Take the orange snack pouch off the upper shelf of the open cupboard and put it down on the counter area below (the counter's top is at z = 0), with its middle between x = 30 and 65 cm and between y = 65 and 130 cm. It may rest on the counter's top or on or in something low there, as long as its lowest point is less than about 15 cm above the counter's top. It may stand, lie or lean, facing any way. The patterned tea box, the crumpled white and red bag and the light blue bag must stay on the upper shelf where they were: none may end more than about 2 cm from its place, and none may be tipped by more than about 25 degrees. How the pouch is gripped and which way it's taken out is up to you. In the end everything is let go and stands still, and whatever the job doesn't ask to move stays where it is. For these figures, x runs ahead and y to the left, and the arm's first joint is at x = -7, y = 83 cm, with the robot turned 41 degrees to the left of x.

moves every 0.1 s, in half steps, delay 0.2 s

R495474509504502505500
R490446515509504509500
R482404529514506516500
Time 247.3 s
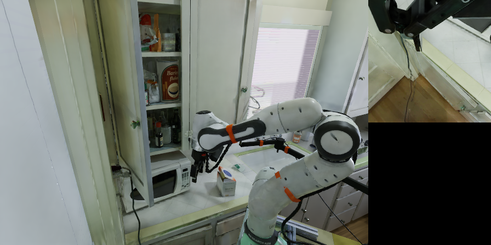C523 R517659451494600497458494410084e617566385

R478368538518510521500
R480348542521512525500
R486340540522514523500
R489340537522514523500
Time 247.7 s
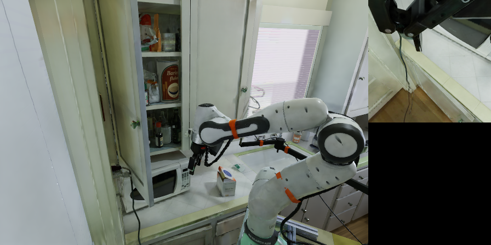C523 R512645457483598504456496410084e620568383

R489344537523514521500
R488346539521516520500
R487348541521516520500
R486348543521516520500
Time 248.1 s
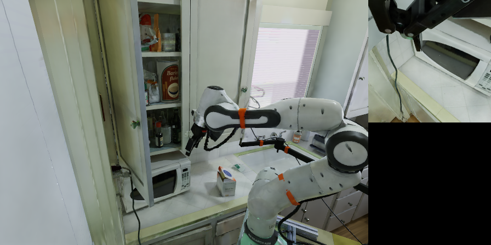C523 R509621463470594517452500412084e623571379

R484348543521516520500
R482348547523516521500
R479348548523516521500
R476348550523516521500
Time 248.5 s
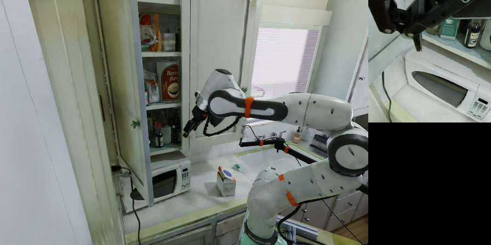C523 R506599469459587528446502416084e623572378

R473348551523516521500
R471348555523516521500
R470350557520516522500
R468350556520514522500
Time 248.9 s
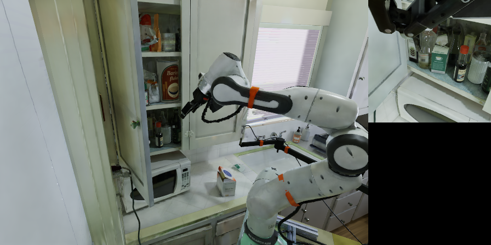C523 R503576474450577540441504419084e621571377

R468348556520514522500
R467348557521516520500
R467346557520516522500
R467346557520516522500
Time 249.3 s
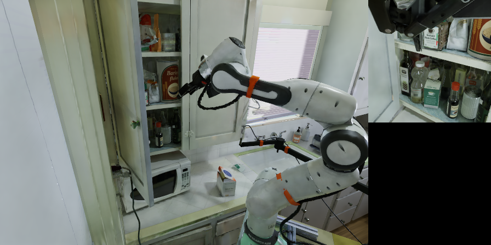C523 R499554481443565550437504423084e617567379

R467346557522516523500
R467344557522516523500
R466344556522516523500
R466344556520516522500
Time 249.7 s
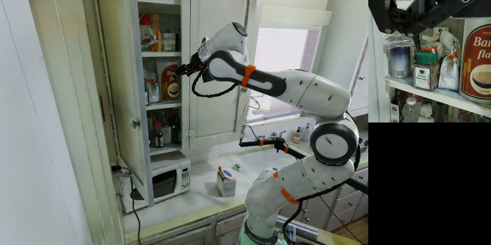C523 R495532488439551560432504427084e610564382

R466342556519516524500
R465342558519516524500
R464340560521516525500
R464340560521516525500
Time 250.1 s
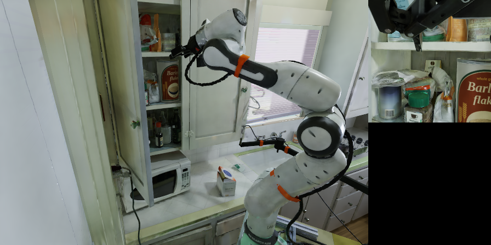C523 R491510494437536568427503431084e602560386

R464340560521514525500
R473384547514512516500
R480426534508508511500
R488460523503506506500
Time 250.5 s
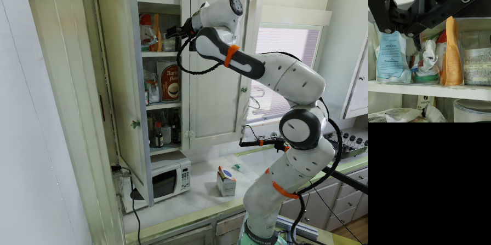C523 R487489500437522575423501436084e593557392

R493476514503504504500
R497484510
R498486508
R499490506
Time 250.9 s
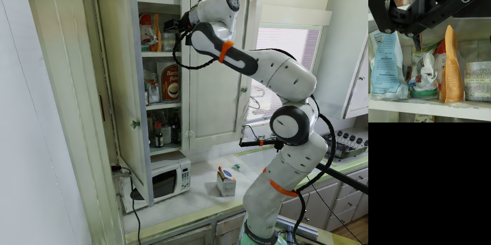C523 R486486502438520576423500436084e589556396

R497494505
R498498504
hold
hold
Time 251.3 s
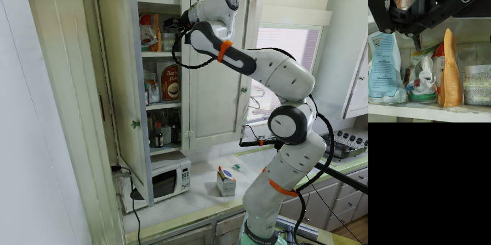C523 R486484503439519577422500437084e588556396

hold
hold
R492486511504508505500
R482470525509516509500
R471456537513522514500
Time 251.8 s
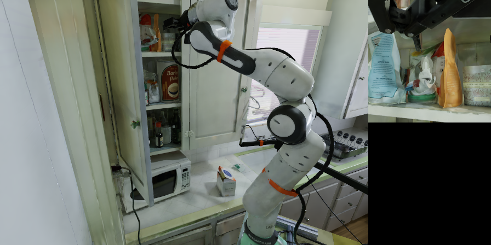C523 R486484503439518577421500438084e587556397

R464450547517522516500
R460448554517522516500
R463448557514520516500
R464454560511516513500
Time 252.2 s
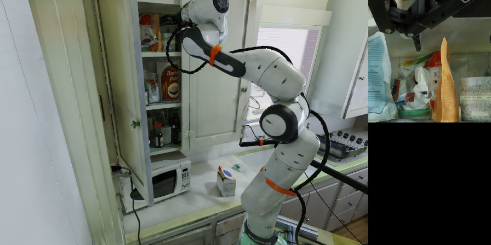C523 R482478508448508585414499448084e581556400

R463460562510512512500
R464470564507506508500
R465478563504502505500
R470484548
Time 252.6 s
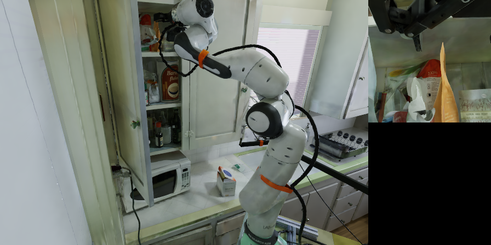C523 R477474517455501590411497455084e573556409

R475486539
R477488531
R480490525
R482494522
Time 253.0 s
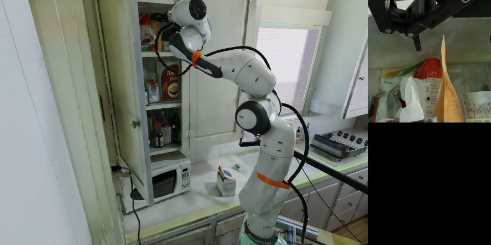C523 R474472525456499590410495456084e567558417

R484496514
R484498509
R485498508
R483500507
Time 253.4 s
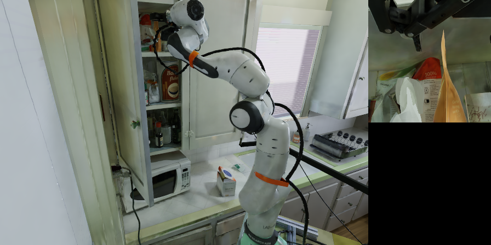C523 R472472529456499590410494456084e564560422

R482500509499498493500
R481502506499498493500
R482502500499498493500
R483502493502498492500
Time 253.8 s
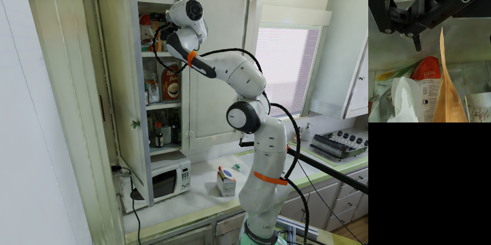C523 R472471531456499590410493456084e562561424

R483502489500498491500
R484502487500498491500
R485502485500498491500
R486502488501498494500
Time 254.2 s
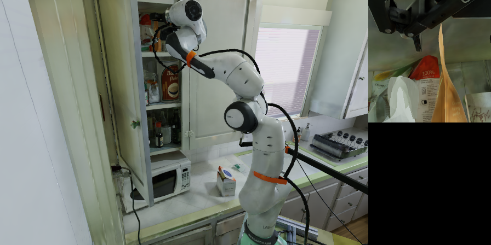C523 R471471532456499590410493456084e561562426

R492502494
hold
R503502504
R503500504
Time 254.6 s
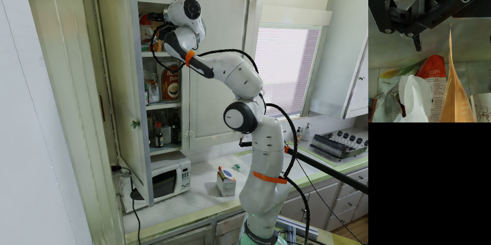C523 R469471530455500589411496455084e560562426

R504500502
hold
hold
hold
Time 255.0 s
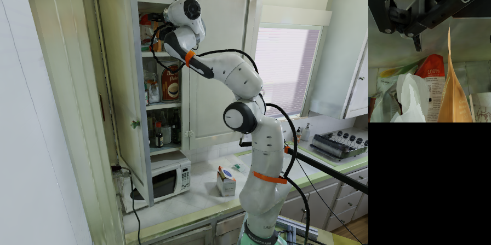C523 R470472531456500590410496456084e560562426

hold
R501500498500500500460
R501500498500500500460
R501500498500500500460
R501500498500500500460
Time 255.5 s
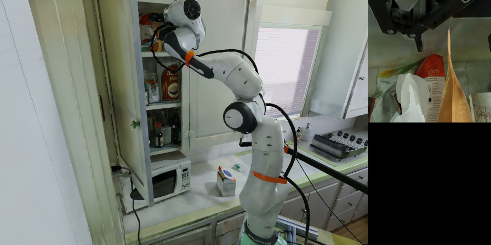C523 R470472531456500590410496456072e560562426

R501500498500500500460
R501500498500500500460
R501500498500500500460
R501500498500500500462
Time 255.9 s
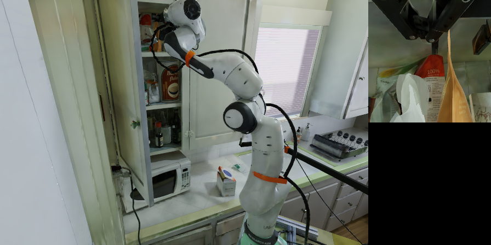C523 R470472531456500590410496456038e560562426

R501500498500500500471
R501500498500500500480
R500500500500500500488
hold
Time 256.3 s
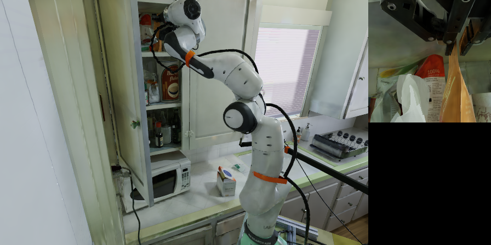C523 R470471530456500590410496456005e560562426

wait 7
R508490489
R517478477
R534478452
R549482433
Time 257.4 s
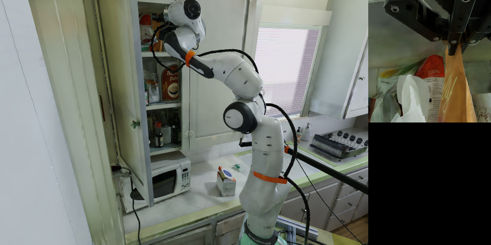C523 R470471530456500590410496456003e561561425

R556492423
R565502417
R567510416
R565514419
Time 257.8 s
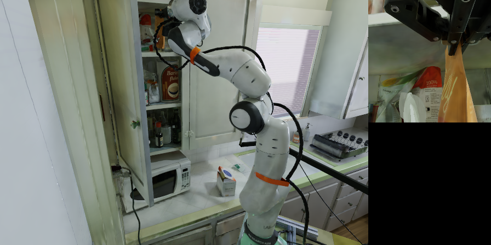C523 R476467521456499590410496456003e567558417

R564518418
R562518417
R556518419
R555520418
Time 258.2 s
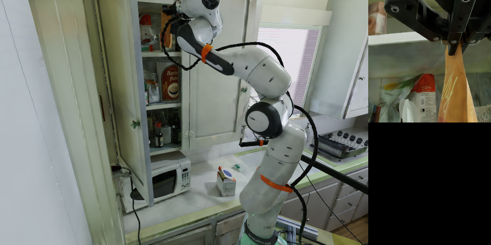C523 R486466509456500590410496456003e577556404

R552522419
R546524422
R530522439
R516530452
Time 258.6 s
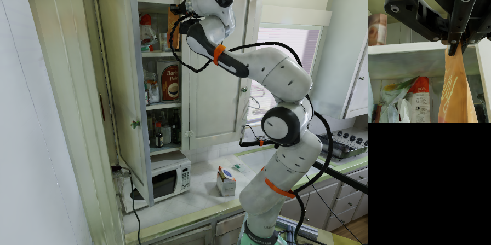C523 R495468499458500591410496458003e585556393

R505538464500494500498
R499540472501494503498
R496536473501494503498
R493528474501494503498
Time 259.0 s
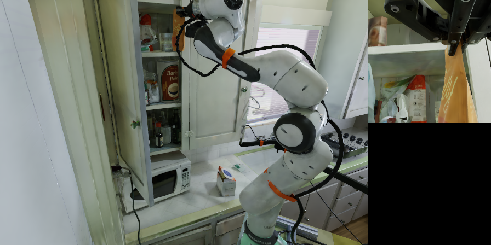C523 R500472494458501591409497458002e590558386

R493522474500494504498
R493518476502494505498
R493516476502494505498
R490516476502494505498
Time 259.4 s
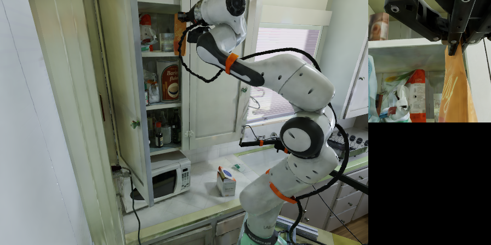C523 R501476492458501591409498458002e593559382

R489512478502494505498
R488506480502494505498
R486502484502496505498
R485498485502496505498
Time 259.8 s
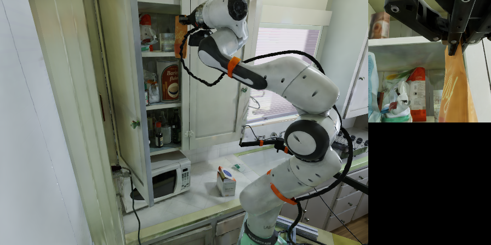C523 R502479491457501590410498457002e595560380

R482494486502496505498
R481494488502496505498
R481492488502496505498
R483494489500496504498
